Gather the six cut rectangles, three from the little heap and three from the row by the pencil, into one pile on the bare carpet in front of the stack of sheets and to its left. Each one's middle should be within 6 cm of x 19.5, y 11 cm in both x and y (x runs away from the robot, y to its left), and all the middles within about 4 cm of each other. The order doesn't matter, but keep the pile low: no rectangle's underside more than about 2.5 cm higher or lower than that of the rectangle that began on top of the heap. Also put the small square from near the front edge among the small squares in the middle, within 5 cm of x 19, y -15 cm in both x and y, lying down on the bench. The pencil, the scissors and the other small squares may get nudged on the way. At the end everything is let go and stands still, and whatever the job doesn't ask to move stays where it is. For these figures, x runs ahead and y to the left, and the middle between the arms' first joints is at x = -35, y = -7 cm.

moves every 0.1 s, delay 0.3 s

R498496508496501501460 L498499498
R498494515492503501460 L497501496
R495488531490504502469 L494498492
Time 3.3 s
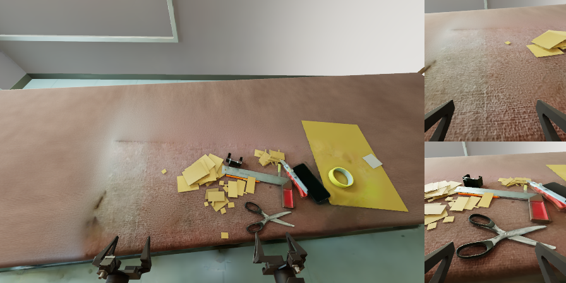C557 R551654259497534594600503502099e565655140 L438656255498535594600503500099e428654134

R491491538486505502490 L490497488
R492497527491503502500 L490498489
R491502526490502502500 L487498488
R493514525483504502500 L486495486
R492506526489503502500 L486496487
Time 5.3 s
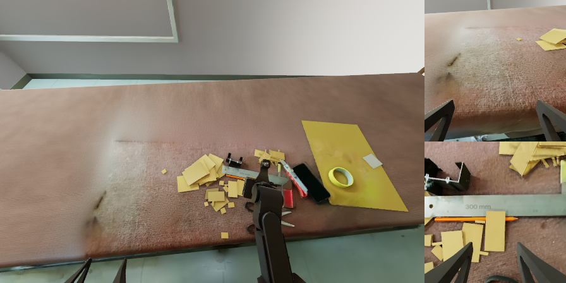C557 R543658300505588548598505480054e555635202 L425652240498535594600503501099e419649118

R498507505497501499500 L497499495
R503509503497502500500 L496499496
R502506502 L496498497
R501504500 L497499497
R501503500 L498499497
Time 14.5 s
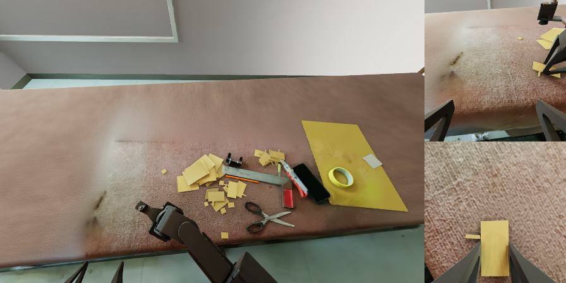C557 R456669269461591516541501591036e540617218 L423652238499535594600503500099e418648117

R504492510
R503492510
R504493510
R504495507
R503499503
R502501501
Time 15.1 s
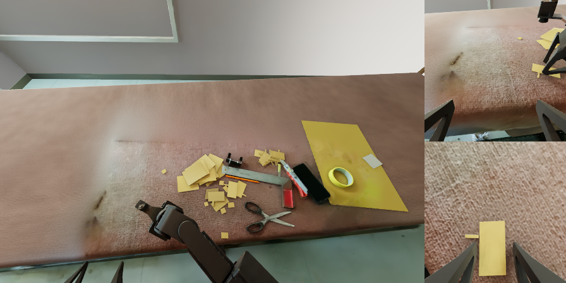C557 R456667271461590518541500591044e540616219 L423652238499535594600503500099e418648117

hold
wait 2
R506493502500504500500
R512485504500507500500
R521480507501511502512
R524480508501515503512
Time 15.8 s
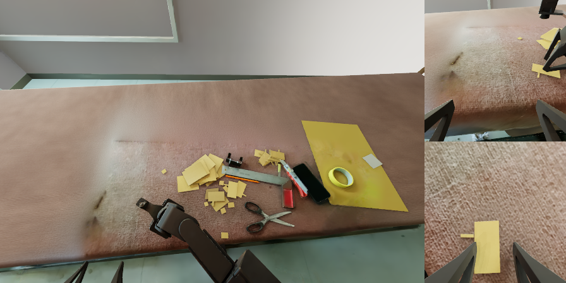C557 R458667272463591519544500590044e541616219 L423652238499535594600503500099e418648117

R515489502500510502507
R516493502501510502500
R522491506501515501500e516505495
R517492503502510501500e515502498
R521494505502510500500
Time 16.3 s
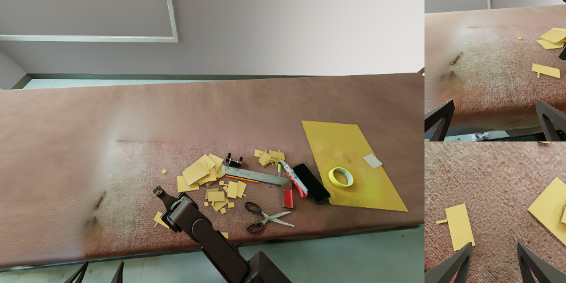C557 R469661278468591526564501577055e549618218 L423652238499535594600503500099e418648117

R522493506501514501500
R512493502502508501500
R519497504502510500500
R527498507501516500500
R519497504501510501500
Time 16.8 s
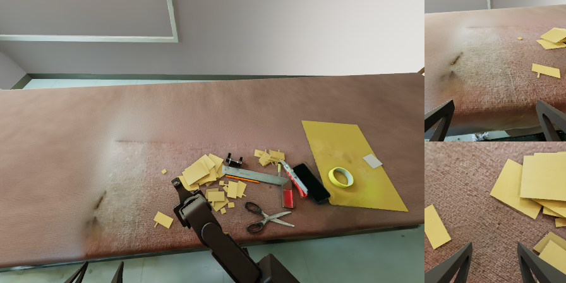C557 R481658282475591533580500560055e554619217 L423652238499535594600503500099e418648117

R520498505501510501500
R525497507501516501500
R518498505501511500500e508500499
R521500505501511500500e509499500
R526499508501515500500
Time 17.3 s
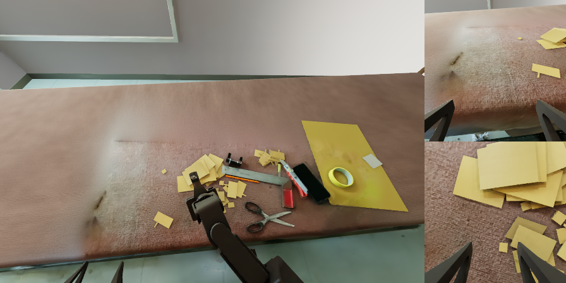C557 R493658286483591538592500540055e558621215 L423652238499535594600503500099e418648117

R517496508502509500500
R521497509502511500500
R527500511502515500500
R523501509501512499500
R522505507500511499500
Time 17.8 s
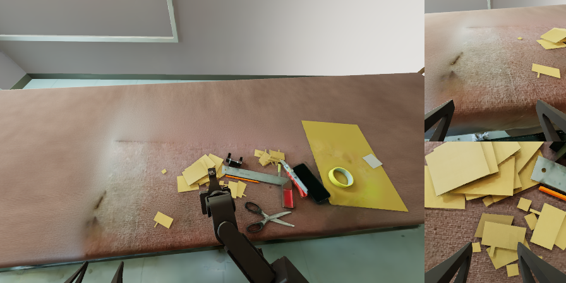C557 R504659290492591540599501517055e561621215 L423652238499535594600503500099e418648117

R519504507501511499500
R519504507501510499500
R514504505500507500500e502496503
R509502504500505500500e502496503
R508502504500503499500
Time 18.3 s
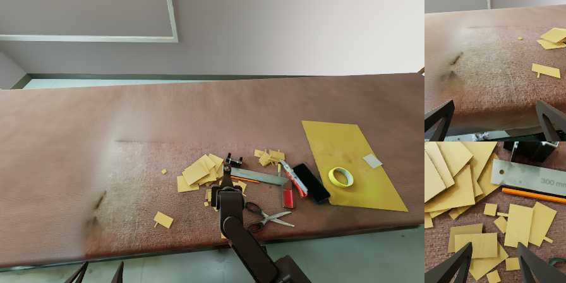C557 R515661294501591542600501496055e561621215 L423652238499535594600503500099e418648117

R506502504501503499500
R505504503501503499500
R504504502501503499500
R504505502500503500500
R504506502500503500500
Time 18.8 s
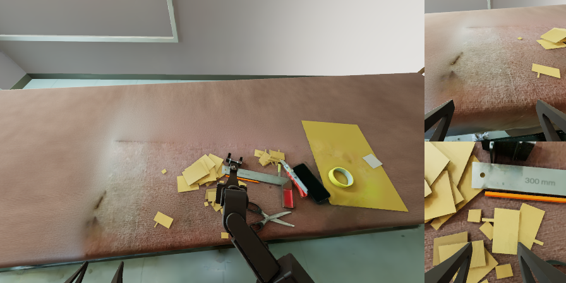C557 R519663295504591542599500489055e562620215 L423652238499535594600503500099e418648117

R502504501
R498502499
R496500499
R496499499
R495499500
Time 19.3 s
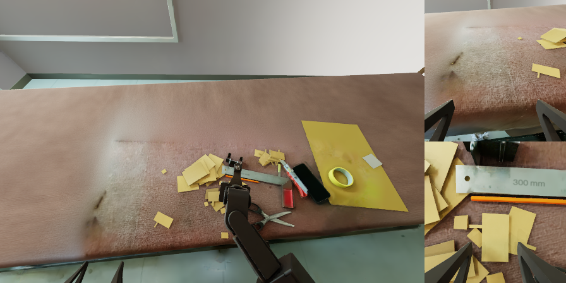C557 R523664296507591542599499485055e562620215 L423652238499535594600503500099e418648117

R495499500
R495499499
R497499500
hold
hold
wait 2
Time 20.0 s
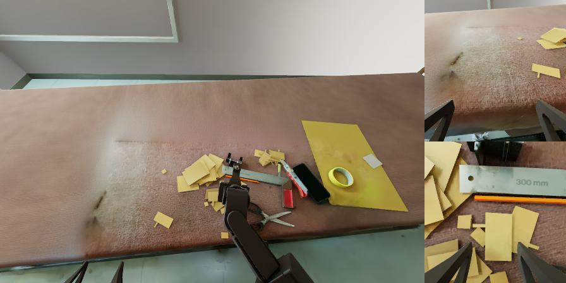C557 R521664296506591542599500485055e561621215 L423652238499535594600503500099e418648117

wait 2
R502503500500501500500
R503506501
R504510501
R505513499
R503512497
R502511497
R501510497
R501511497
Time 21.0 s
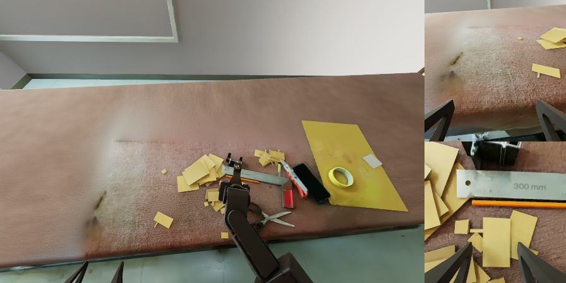C557 R523665298507590543599500484055e561621215 L423652238499535594600503500099e418648117

R501513497
R501511497498501501495
R500509496498501501495
R500506497498501501492
R500506497498501501492
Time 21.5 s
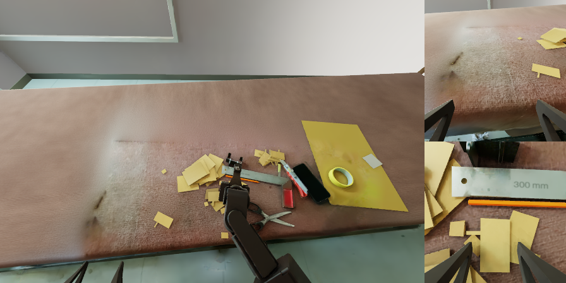C557 R523668298508590544599499484054e560622214 L423652238499535594600503500099e418648117

R500506497498500501492
R501506497498500501492
R502505498498501500492
R502504498499501500492
R502504498499500500492
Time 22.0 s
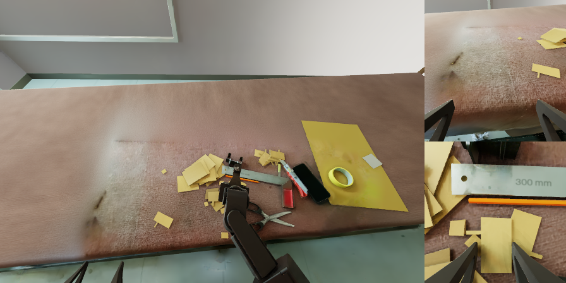C557 R522668298507590543599500484039e560622214 L423652238499535594600503500099e418648117

R501504498499500500495
R502504498499500500495
R502504498499500500506
R502504498
R501504498
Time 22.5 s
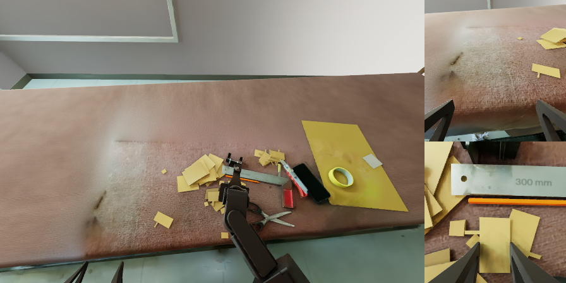C557 R522668298507590543599500484036e560622214 L423652238499535594600503500099e418648117

R502504498
R502504498
R502504498
R502504498
R502504498
R502498498
R502492498
R488479495499494500500
R476467493501489499500
R466465494504485499500
R461467496506483500500
R466473496506485500500
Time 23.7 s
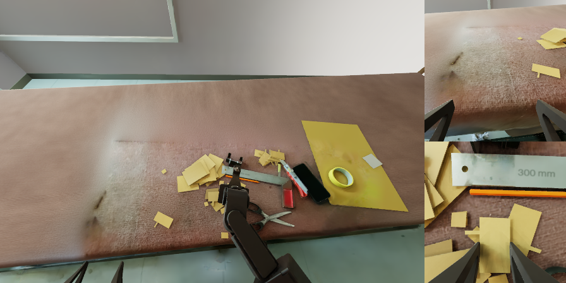C557 R520667294505593538599500486036e560621214 L423652238499535594600503500099e418648117

R465477494505484500500
R462479493504483500500
R464481493504485501500
R460481492503485502500
R459482491503484501500e492489509
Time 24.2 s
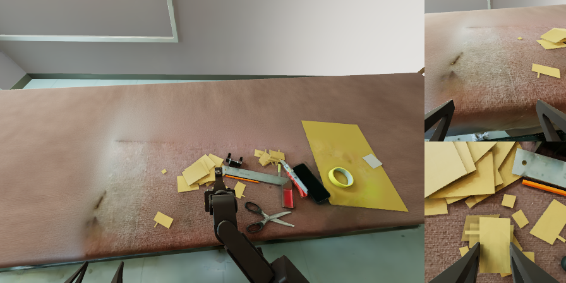C557 R505661289496592539599499513036e560620215 L423652238499535594600503500099e418648117

R462483492504485501500e493488510
R463483493505484500500
R461486491503484501500
R462488491503485501500
R462490491503485501500
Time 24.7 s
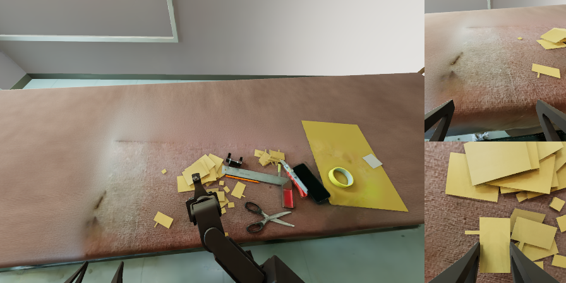C557 R489659283486592537593500536036e556619217 L423652238499535594600503500099e418648117

R463492492503485501500
R468495493502487500500
R468499492502487500500e485488509
R470500493502487500500e486487509
R475501496503488498500
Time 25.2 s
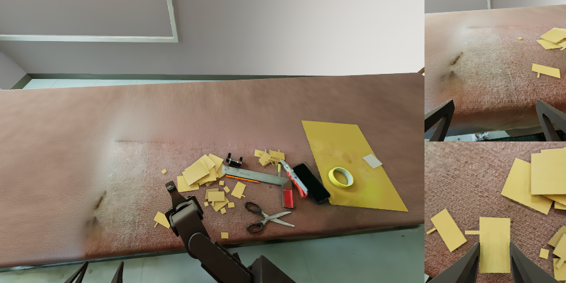C557 R473658277476591533582501557036e550617219 L423652238499535594600503500099e418648117

R483498499502493499500
R487500499502495499500
R489501500502495500500
R488502499502495499500
R489501499501495499500
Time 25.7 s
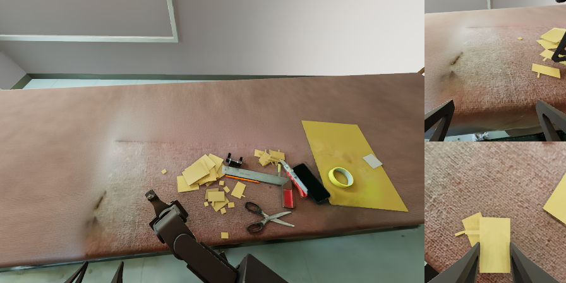C557 R461661273470591529571501570036e544615220 L423652238499535594600503500099e418648117

R493498501502497500500
R496497503
R497499503502498500500e499492505
R497502502e498492505
R499501504502498498500
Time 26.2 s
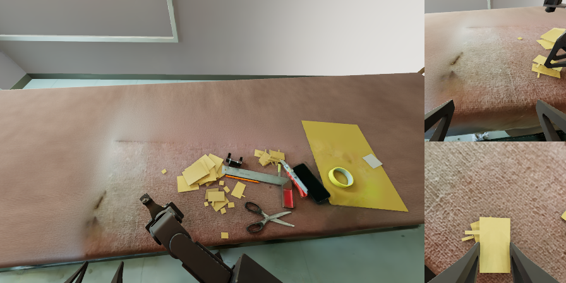C557 R457664271468591527567501574036e541614220 L423652238499535594600503500099e418648117

R499498505503499499500
R498497504
R496495503502498500514
R497495502502499499514
R497494503502499500510
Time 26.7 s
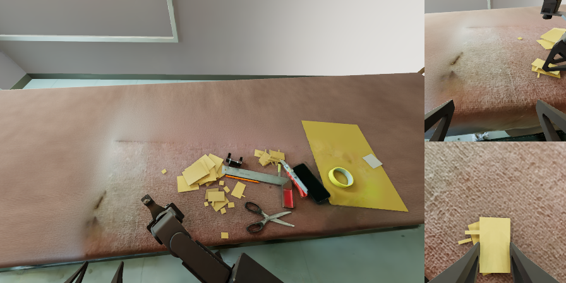C557 R457667271468591527567502575036e541614221 L423652238499535594600503500099e418648117

R497493502
R498494502
R498494502
R498494503
R498494502
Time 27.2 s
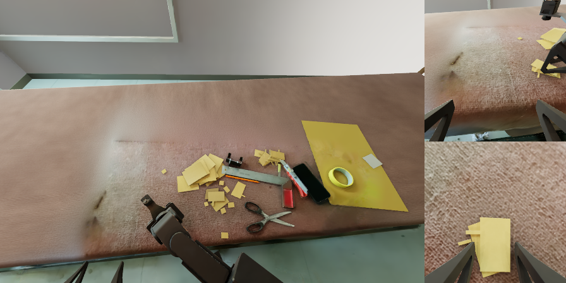C557 R457668271468591526566501575049e540614221 L423652238499535594600503500099e418648117

R498496501
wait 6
R505492501500503500500
R511486504500506500500
R522483509501511500508
R536485516501517500508
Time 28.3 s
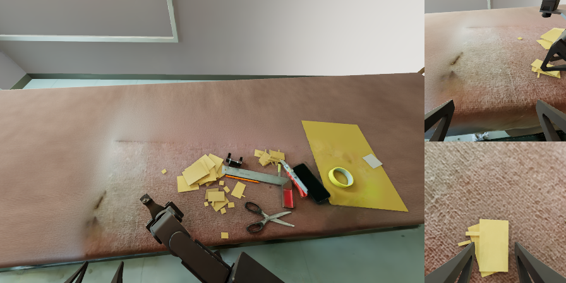C557 R457666272469591527567501574049e541613221 L423652238499535594600503500099e418648117

R529491513501511500500
R527495510500511500500
R532495511500516500500
R523496507500511501500
R530502508499512500500
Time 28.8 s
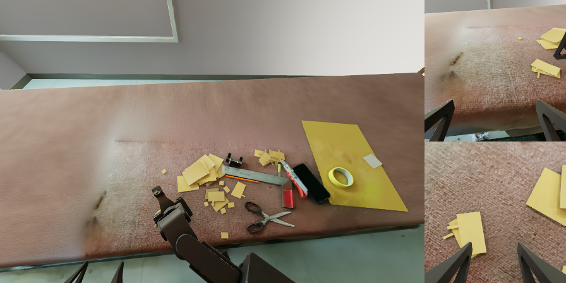C557 R467660276475591534579500561056e546613221 L423652238499535594600503500099e418648117

R536503509499517500500
R527502507500512500500
R529503508500512500500
R534503510499517500500
R528503507499512500500e511499500
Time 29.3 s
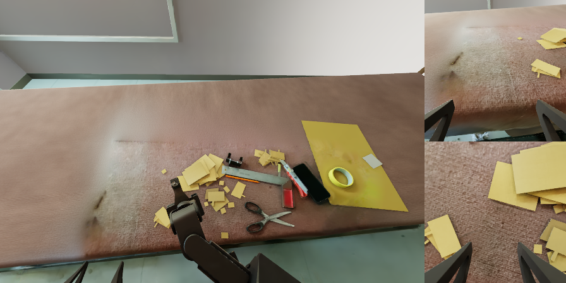C557 R480657281483590540592500539056e551614220 L423652238499535594600503500099e418648117

R531504509499512499500e512498500
R536503510499516499500
R527500510500512500500
R531501512500513500500
R539503513499518499500
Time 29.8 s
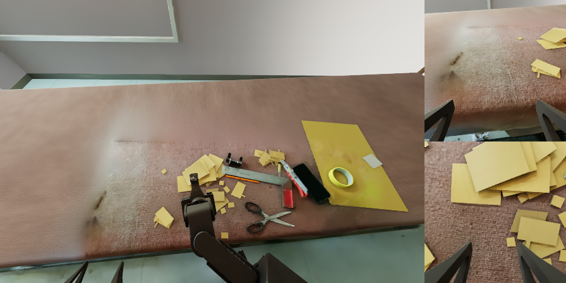C557 R490658284492591542598500519056e555615220 L423652238499535594600503500099e418648117

R533504511499514499500
R536506512499514498500
R541505514500518499500
R535505512499514499500
R537506513499515498500
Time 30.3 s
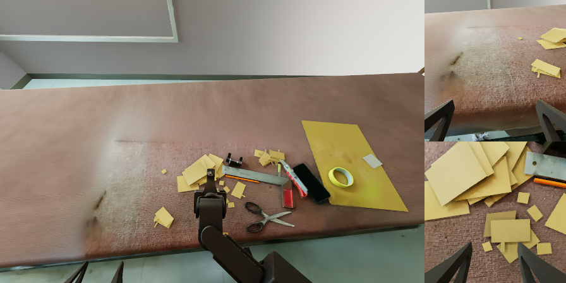C557 R502657288500591542600502496056e557615220 L423652238499535594600503500099e418648117

R540506514500518498500
R533505512499514499500
R528506509499511499500
R527506509499512499500
R527507508499512499500
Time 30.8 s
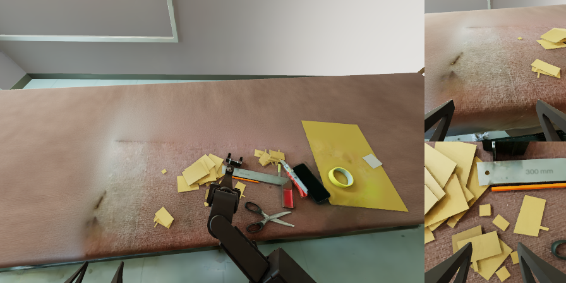C557 R514659293510591541597501474056e558615220 L423652238499535594600503500099e418648117

R521506507499510500500
R514505504499506500500
R512506502498505500500
R511507502499505500500
R511508503499505500500
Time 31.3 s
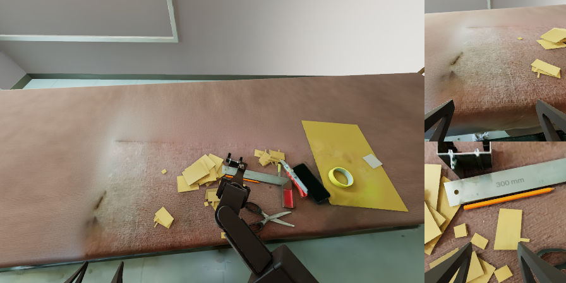C557 R524661297517590540592501460056e558614220 L423652238499535594600503500099e418648117

R510509501498505500500
R510510500498505501500
R510509500498505501500
R508508499498504501500
R505507498497502500500
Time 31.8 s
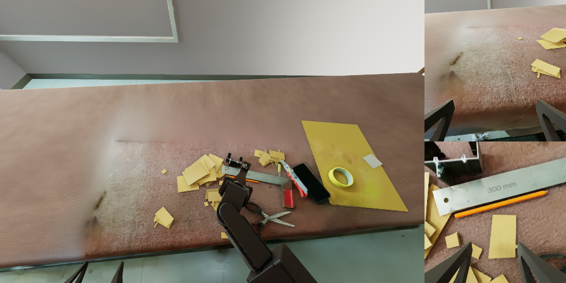C557 R527662298519590540590500456056e557614220 L423652238499535594600503500099e418648117

R503506498
R504505499
R504504499
R504503499
R503502499
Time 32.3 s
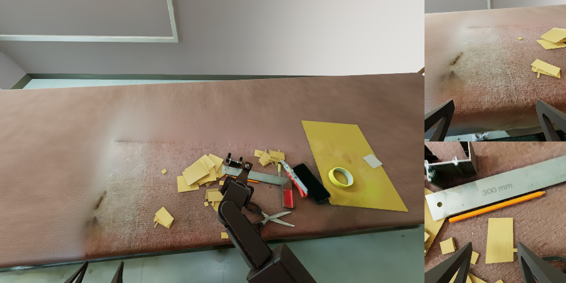C557 R528663298520590539589500454056e557615220 L423652238499535594600503500099e418648117

R502501500
hold
hold
hold
hold
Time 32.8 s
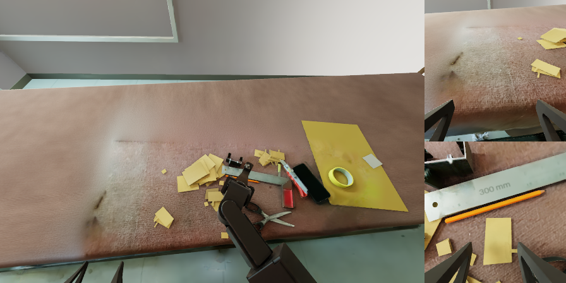C557 R529664298521590537588499453056e556614220 L423652238499535594600503500099e418648117

R502504501
R504508502
R504507501
R502508499
R500509499
R500509498
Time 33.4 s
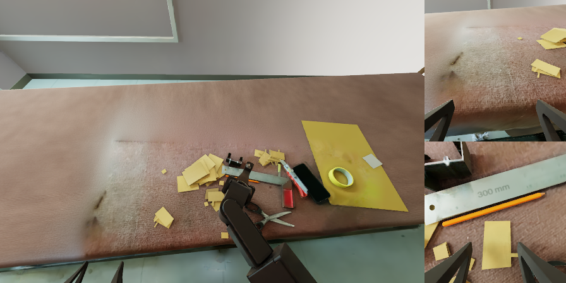C557 R530665299521590537588499452056e556614220 L423652238499535594600503500099e418648117

R500509498
R500509497
R500511496
R499513496
R499513495499501501495
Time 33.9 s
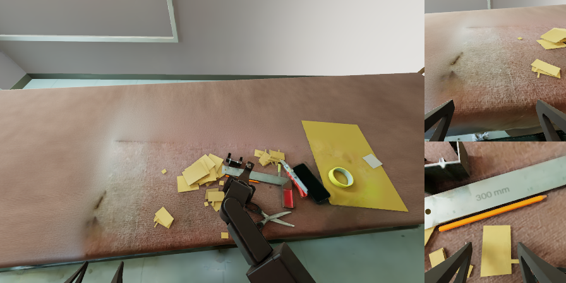C557 R530667300521590538588500452056e556615220 L423652238499535594600503500099e418648117

R499511494499501501495
R500508495499500500492
R500506496499500500492
R500505496499500500492
R500506496499500500492
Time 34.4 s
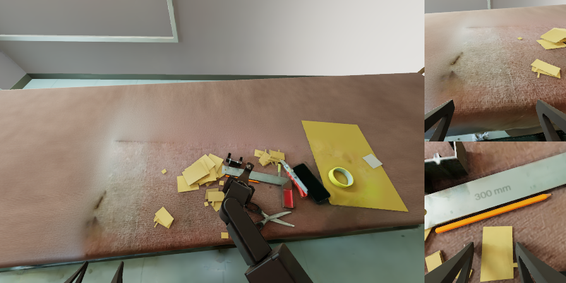C557 R530669300520590538588501452049e555615220 L423652238499535594600503500099e418648117

R500505497499500500492
R499505497499500500492
R499505497499500500492
R499505496499500500495
R499505497499500500495
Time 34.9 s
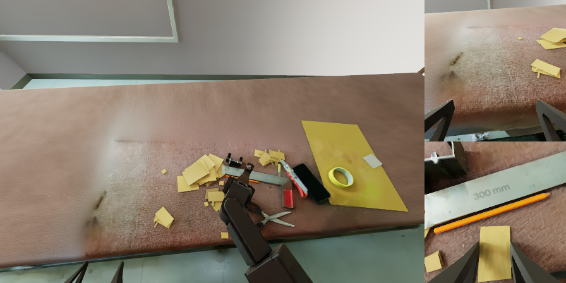C557 R530669300521590538588501452037e555616219 L423652238499535594600503500099e418648117

R499505497499499500506
R499505497
R499505497
R499505497
R499505497
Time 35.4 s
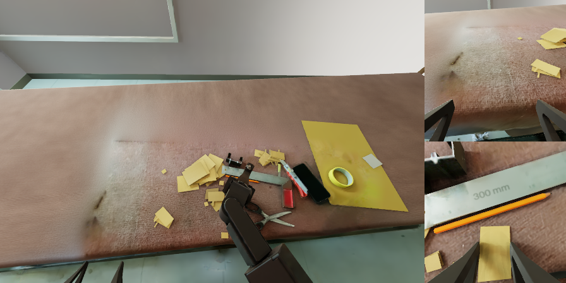C557 R530669300521590538588501452037e555615219 L423652238499535594600503500099e418648117

R499505497
R499504497
R499504497
R500498497
R500492497
R488481494500494500500
R477470494502487499500
R470468496504483498500
R466472496504482499500
R474480498504486499500
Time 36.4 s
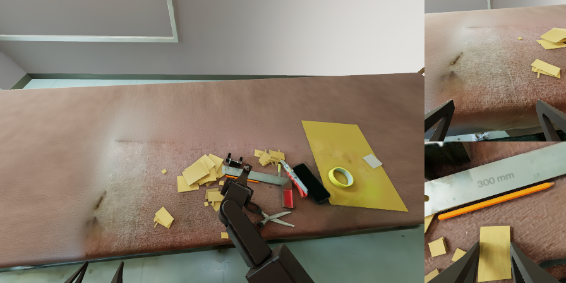C557 R525666296516592535591500458037e556615220 L423652238499535594600503500099e418648117

R475481498504486499500
R473483495503484499500
R477484496504487499500
R475485496504486500500
R470487494503483500500
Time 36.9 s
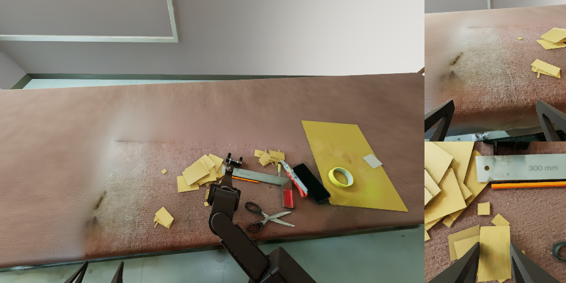C557 R510660292506592539599500484037e557615220 L423652238499535594600503500099e418648117

R476488494502487500500
R474490493502487500500
R467491492501484500500
R472491493501487500500
R468489492502486501500
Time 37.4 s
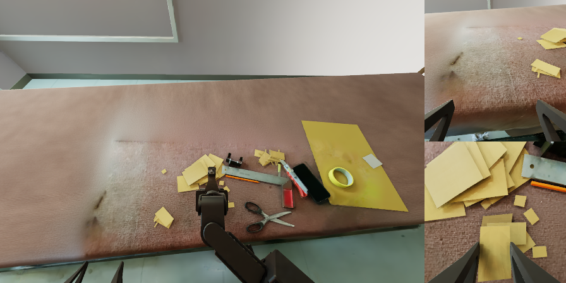C557 R500658288498591541600499506037e556614220 L423652238499535594600503500099e418648117

R465488492502483501500
R471489494502487501500e494489508
R469488494503486501500e492488508
R467488495504483500500
R472490495503488500500
